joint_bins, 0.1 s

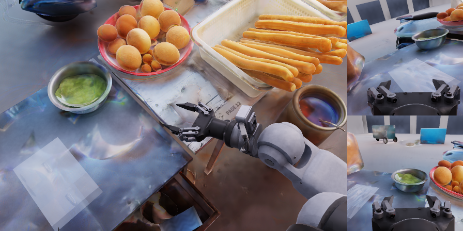R joints -102 57 56 138 38 -32 -14, 412 -258 221, 90 28 -34, 30 -95 1, 73. L joints 97 -61 -36 -127 -11 16 12, 423 189 122, 86 -38 -34, -46 -87 -19, 90. Camera 135 -12 856, 37 -34 -86, -67 -74 0

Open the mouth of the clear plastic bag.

131 126 117 129 124 128 134 174 123 138 128 131 129 128 136 255
